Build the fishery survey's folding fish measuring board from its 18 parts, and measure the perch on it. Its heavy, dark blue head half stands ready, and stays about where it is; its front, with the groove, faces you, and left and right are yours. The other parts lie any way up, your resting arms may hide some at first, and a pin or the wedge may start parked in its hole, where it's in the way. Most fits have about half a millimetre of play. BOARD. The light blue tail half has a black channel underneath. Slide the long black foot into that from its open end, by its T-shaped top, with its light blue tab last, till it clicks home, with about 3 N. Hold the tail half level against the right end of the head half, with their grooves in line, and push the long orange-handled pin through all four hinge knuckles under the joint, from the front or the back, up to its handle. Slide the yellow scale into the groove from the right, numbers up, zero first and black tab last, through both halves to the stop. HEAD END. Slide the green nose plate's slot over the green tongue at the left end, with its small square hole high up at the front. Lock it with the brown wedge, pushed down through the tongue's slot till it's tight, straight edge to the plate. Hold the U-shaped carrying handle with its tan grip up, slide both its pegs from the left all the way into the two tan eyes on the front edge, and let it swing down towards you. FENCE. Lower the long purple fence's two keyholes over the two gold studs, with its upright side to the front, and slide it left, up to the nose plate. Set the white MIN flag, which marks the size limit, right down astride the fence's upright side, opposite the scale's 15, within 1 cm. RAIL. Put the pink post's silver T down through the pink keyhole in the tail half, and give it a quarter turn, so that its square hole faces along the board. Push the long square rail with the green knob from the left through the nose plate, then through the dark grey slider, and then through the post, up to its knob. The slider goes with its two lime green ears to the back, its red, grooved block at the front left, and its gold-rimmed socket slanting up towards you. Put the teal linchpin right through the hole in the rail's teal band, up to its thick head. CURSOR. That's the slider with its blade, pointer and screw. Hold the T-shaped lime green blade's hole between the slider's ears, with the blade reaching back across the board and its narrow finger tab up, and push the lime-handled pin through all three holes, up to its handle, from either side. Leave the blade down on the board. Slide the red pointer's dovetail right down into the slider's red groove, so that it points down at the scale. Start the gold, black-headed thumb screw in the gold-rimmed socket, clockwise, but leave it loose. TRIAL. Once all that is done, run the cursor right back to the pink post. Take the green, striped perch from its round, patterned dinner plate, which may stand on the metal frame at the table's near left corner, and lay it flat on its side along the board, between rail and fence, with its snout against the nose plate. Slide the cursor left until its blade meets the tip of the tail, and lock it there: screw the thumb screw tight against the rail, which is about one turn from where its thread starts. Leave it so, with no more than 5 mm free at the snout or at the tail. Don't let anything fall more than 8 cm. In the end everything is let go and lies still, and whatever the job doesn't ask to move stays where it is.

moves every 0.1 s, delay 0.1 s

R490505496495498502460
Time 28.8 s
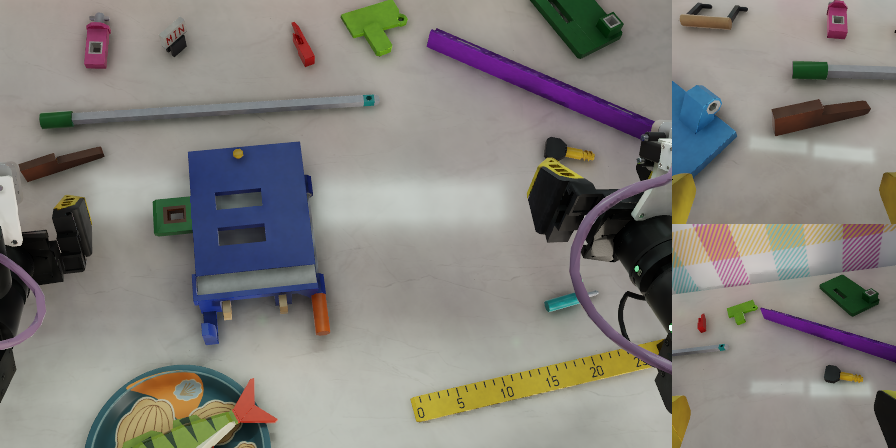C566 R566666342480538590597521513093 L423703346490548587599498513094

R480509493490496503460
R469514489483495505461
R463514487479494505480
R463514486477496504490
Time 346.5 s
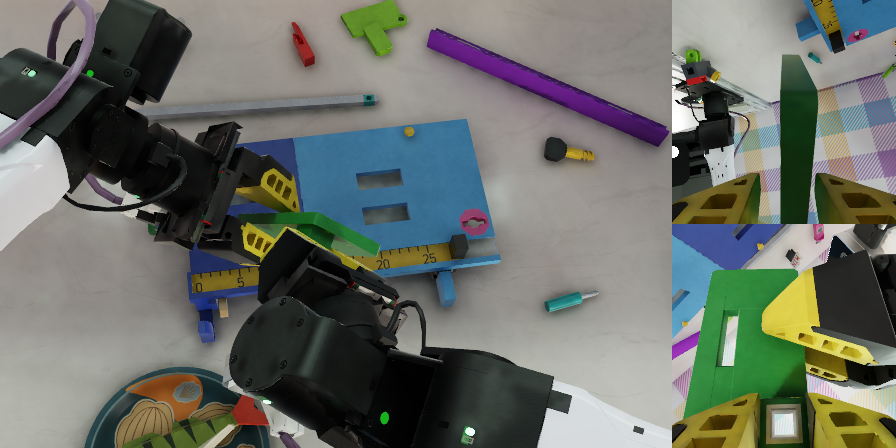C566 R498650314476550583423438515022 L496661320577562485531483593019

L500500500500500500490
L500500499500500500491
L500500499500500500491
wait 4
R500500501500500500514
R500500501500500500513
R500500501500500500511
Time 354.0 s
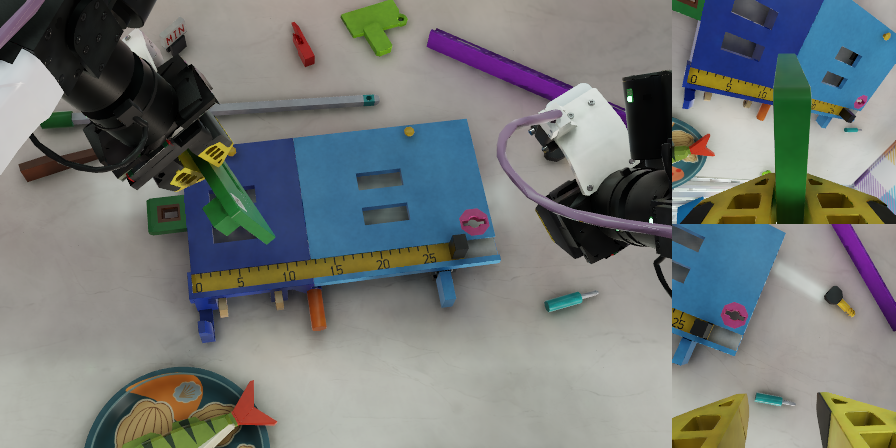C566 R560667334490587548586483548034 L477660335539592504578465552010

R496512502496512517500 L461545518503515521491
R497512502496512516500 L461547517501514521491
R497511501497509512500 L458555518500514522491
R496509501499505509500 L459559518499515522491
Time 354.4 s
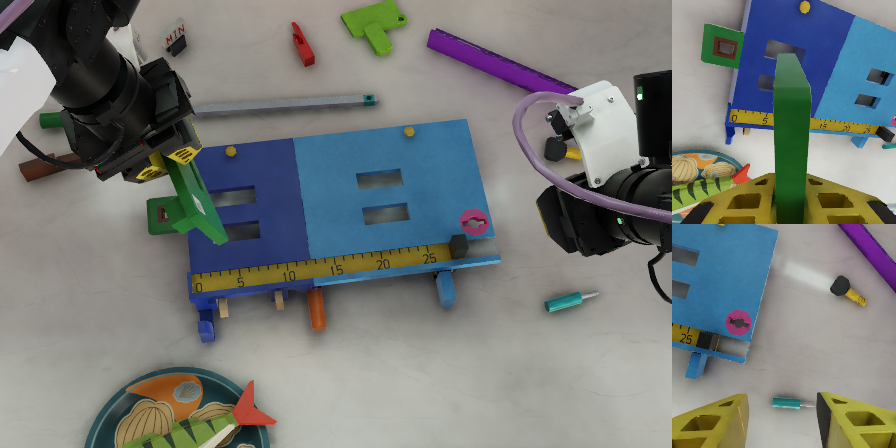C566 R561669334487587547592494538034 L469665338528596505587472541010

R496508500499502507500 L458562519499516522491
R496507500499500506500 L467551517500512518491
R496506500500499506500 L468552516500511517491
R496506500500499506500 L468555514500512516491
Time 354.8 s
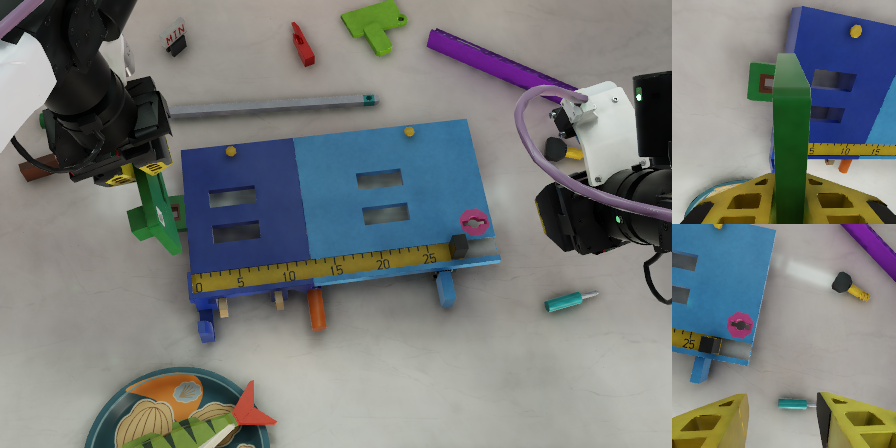C566 R560670334486587547594496535034 L461675341517598503594483530010

R497505500500500505500 L466559513499512517491
R497502500500500503500 L470551512499509515491
R498499501 L476548509500508514491
L482546504499507513491
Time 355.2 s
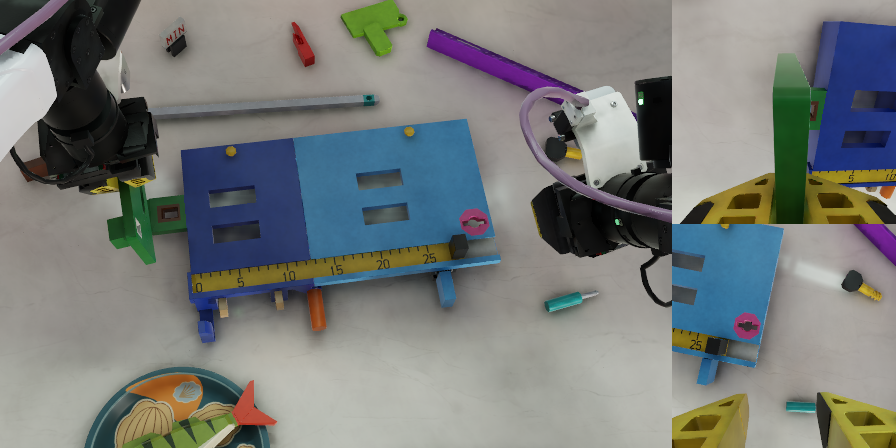C566 R560671334482587546594501535034 L455684343510599503597489522010

L484546500498507512491
L485540500499506511491
L486536501499505511491
L487530501499504510491
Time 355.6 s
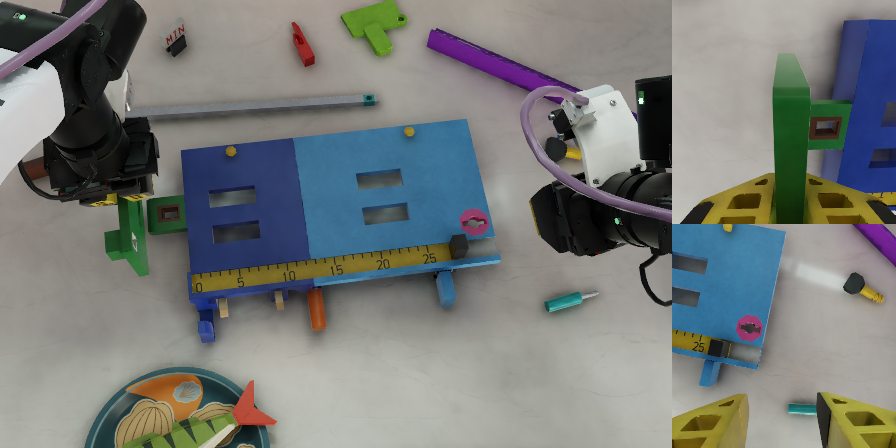C566 R559671335482587547594501535034 L453692342507600502598493518010

L490525502499503509491
L493524501498503509491
L495524499497502509491
L498524499497502510491
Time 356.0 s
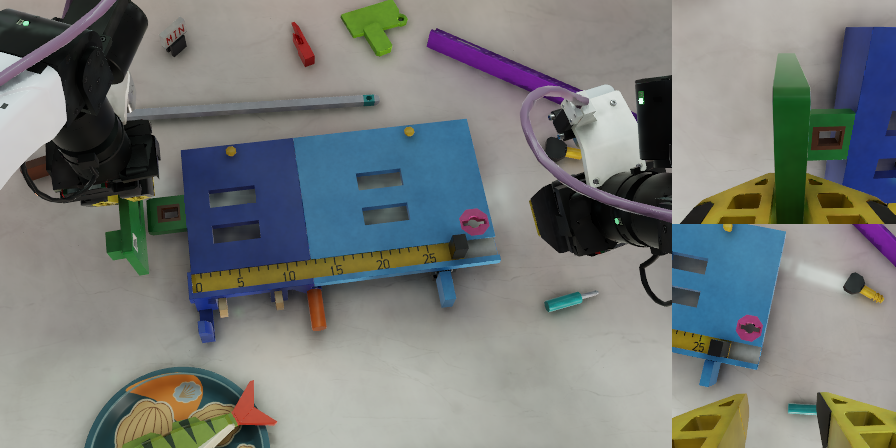C566 R559671335482587547594501535034 L453693343507600504598493517010

L499525499497502509491
L497524500497502509491
L494524501497501509491
L494524501497501509491
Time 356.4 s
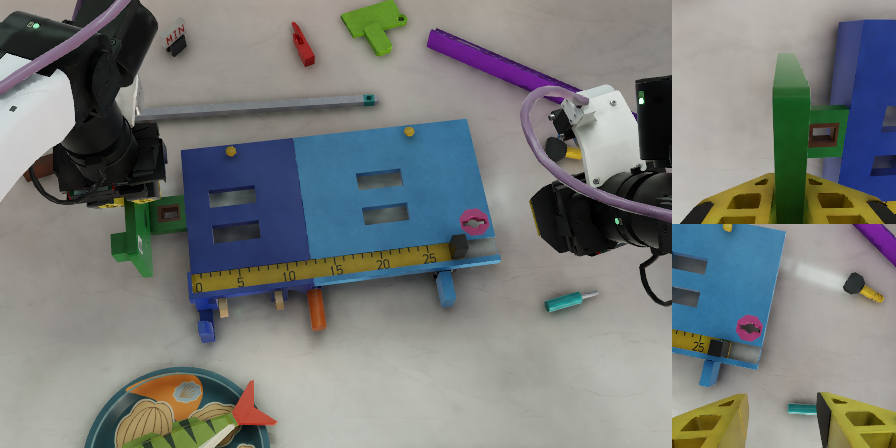C566 R559671335482587547594501535034 L455693343506600503599493515010

L494524501497501509491
L494524501497501509491
L494524501497501509491
L494523501497500508491
L493523501497500507491
L493523501497499506491
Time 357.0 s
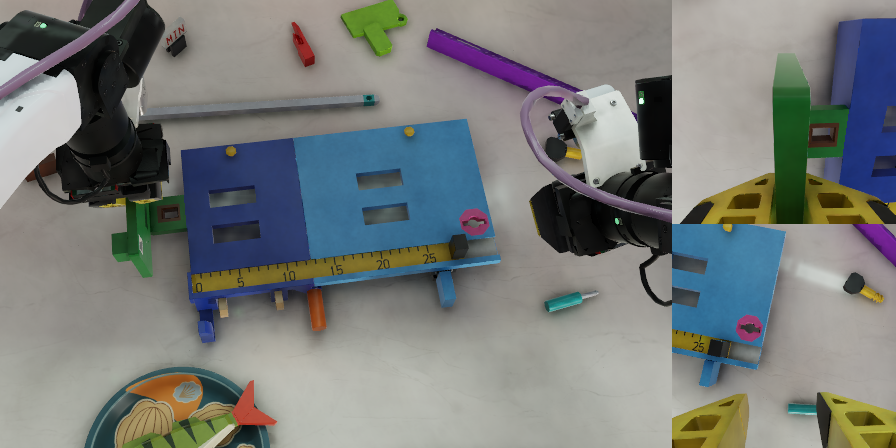C566 R559671335482587547594501535034 L455693343504600504599496514010

L493523501497499506491
L493523501497499506491
L493523501497499506491
L493523501497499506491
L500500500500500500491
hold
hold
hold
L493499500
L487498500500499500491
L487503500499499502491
L489508500498500504491
L490508500498500504491
L491512500497500504491
L491515501497500505491
L491518501497500505491
L491519501497500505491
L493521501497500505491
L495523501497500505491
L495524501497499505491
L494524501497499505491
L494524502497499505491
L494524502497499505491
L494524502497499505491
L494524502497499505491
L494524502497499505491
L494524502497499505491
L494524502497499505491
L494524502497499505491
L494524502497499505491
L494524502497499505491
L494523502497499505491
L494524502497499505491
L500500500500500500491
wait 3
L496498500
L492494501
L490495501
L488495501
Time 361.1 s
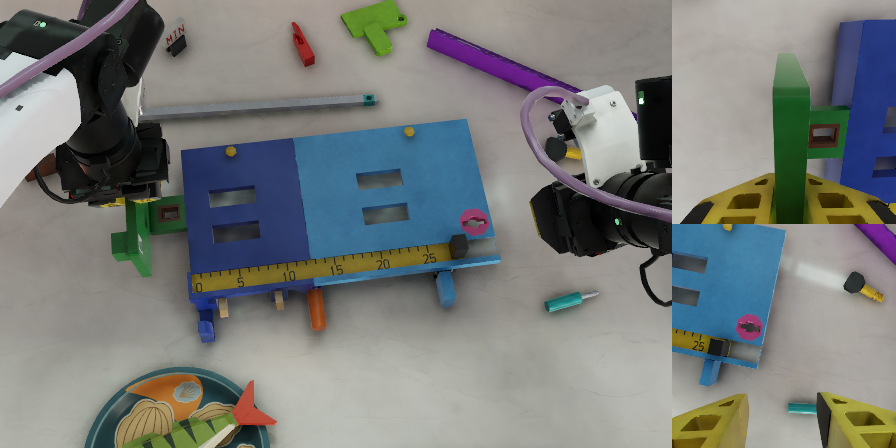C566 R559671334482587546594501535034 L455693343504600504599496514010

L488496499
L485497499
L483497498
L484497497
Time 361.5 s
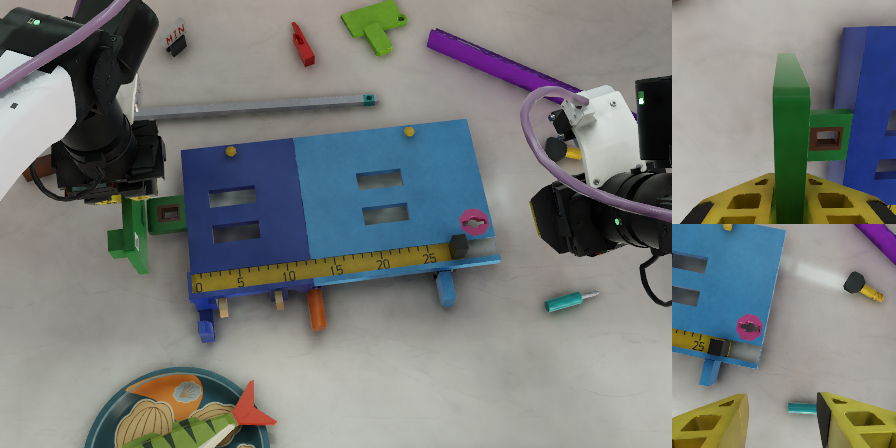C566 R559671334482587546594501535034 L454693344504600504599495514010

L487497496
L490497495
L492497495
L492496495
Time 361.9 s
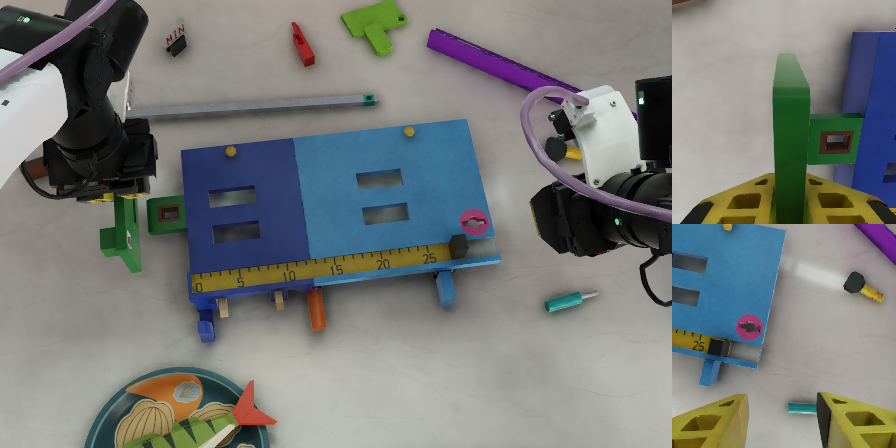C566 R559671334482587546594501535034 L452693344504600504599496514010

L493495496
L495493498
L498493499
L500495500
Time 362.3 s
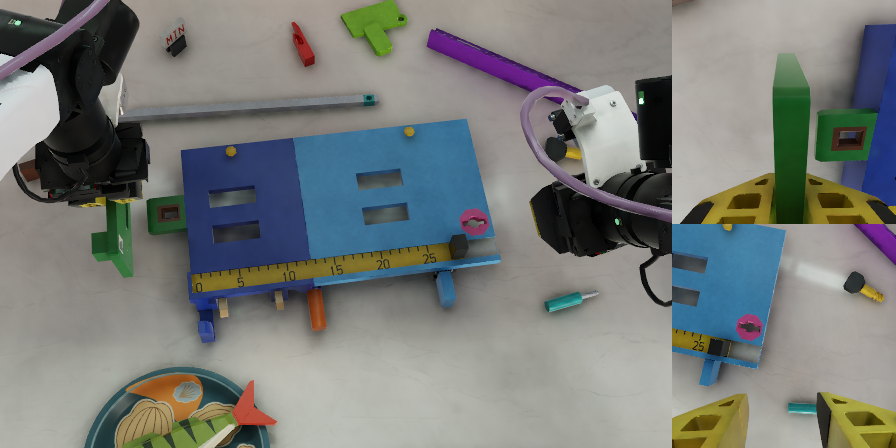C566 R559671334482587546594501535034 L450693343504600503599496514010

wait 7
L502506498498499501491
L503511498497499502491
L504515498497499503491
L504519499496499504491
L503519499496499504491
L504522499496499504491
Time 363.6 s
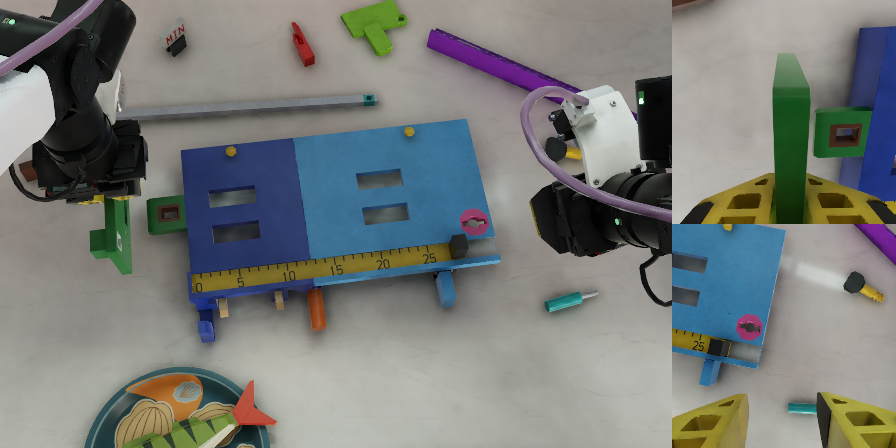C566 R559671334482587546594501535034 L450692343504600504599496514010

L505523499496499504491
L505523500497498504491
L504522500497498504491
L506521501498498503491
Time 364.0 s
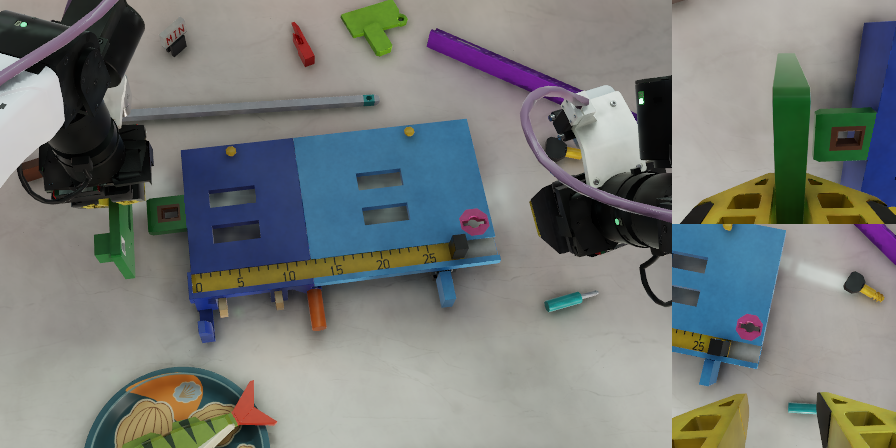C566 R559671334482587546594501535034 L451694342503600502599497514010

L508519502498499503491
L509519502498499503491
L507518502498499503491
L505516503499499503491
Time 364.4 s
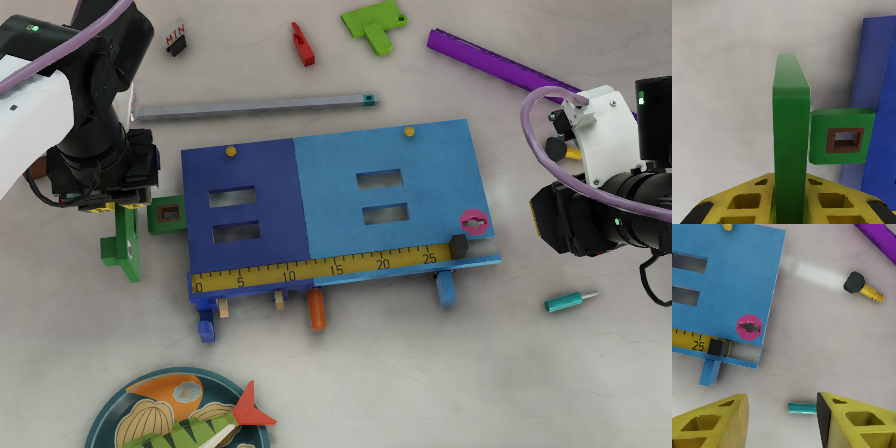C566 R559671334482587546594501535034 L452695342502600501599498514010

L503514504499498503491
L503514504499498503491
L503514504499499502491
L503511504
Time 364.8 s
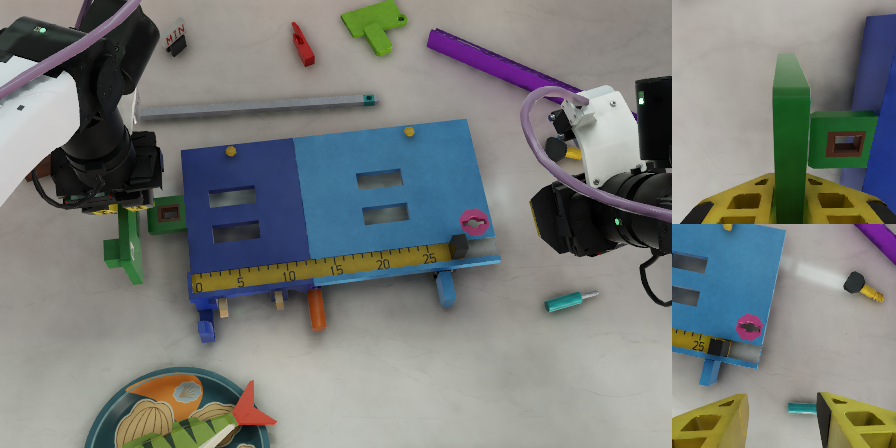C566 R559671334482587546594501535034 L452697342501600500599499514010

L502505503
L501501502
hold
hold
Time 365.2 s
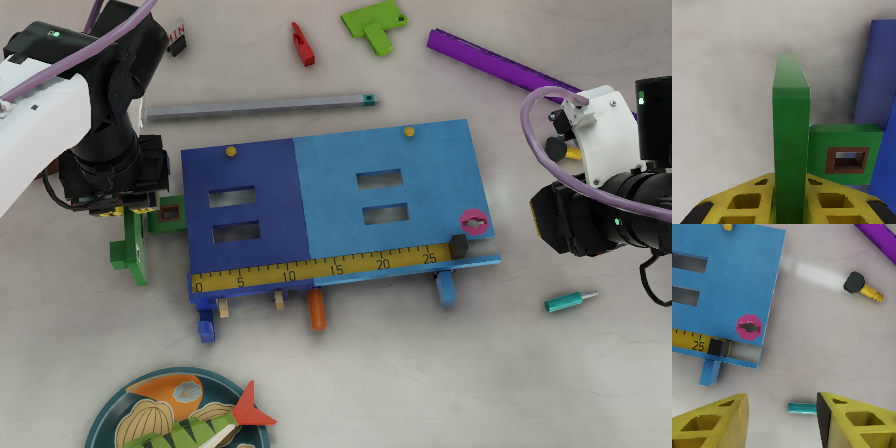C566 R559671334482587546594501535034 L453699343500600500599500515010

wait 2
L503499500
L506498500
L508498501
L509498502
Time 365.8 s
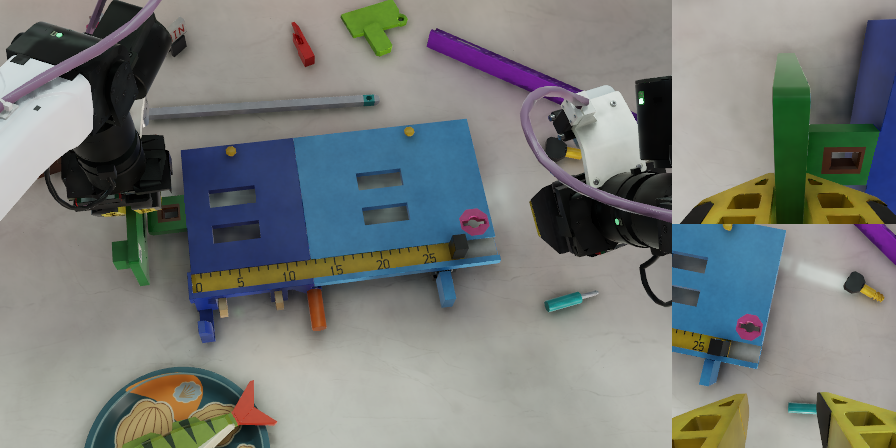C566 R559671334482587546594501535034 L454699343500600501599500514010

L508498502
L508499501
L508499500
L507500499
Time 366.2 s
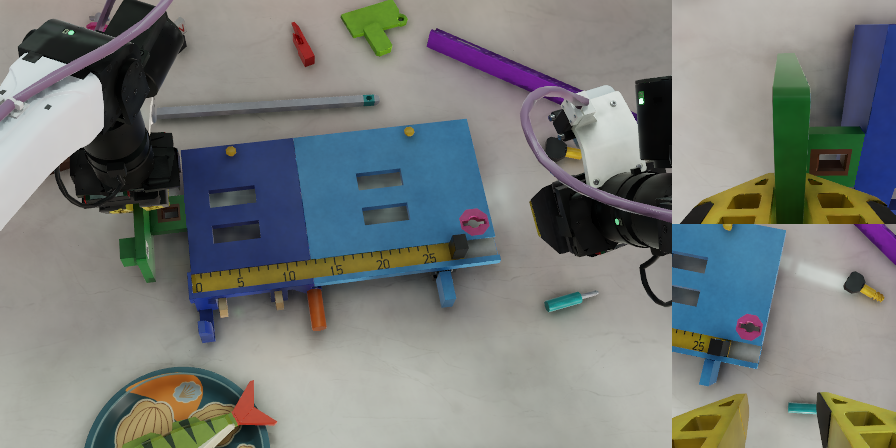C566 R559671334482587546594501535034 L455699344499600501599501514010

L507500500
L507500500
L507500500
L507500500
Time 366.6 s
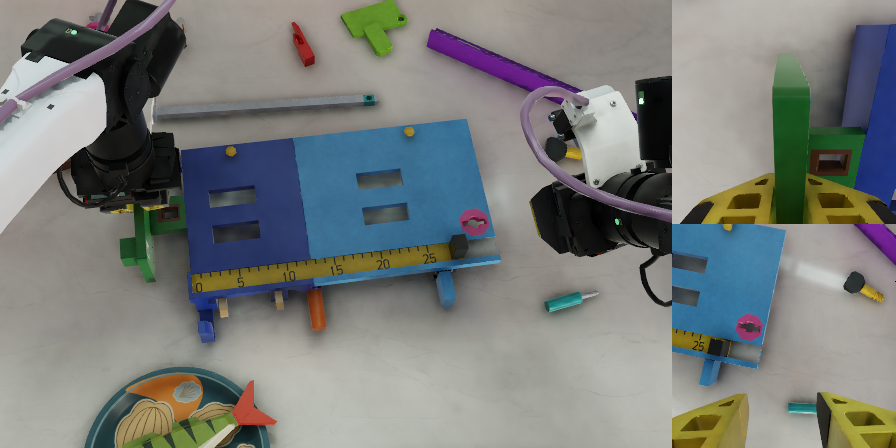C566 R559671334482587546594501535034 L455699344498600501599502515010

L506499500
L505500500
L505500500
L504500500
